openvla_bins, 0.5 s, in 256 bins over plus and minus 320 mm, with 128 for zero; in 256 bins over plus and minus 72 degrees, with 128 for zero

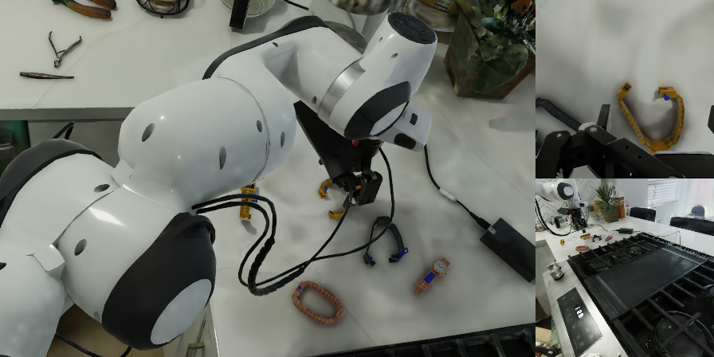R 115 10 1072, -20 59 78, -39 -78 49, 89. Camera 869, 20 -60 -78

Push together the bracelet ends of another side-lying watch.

125 135 137 128 128 128 255
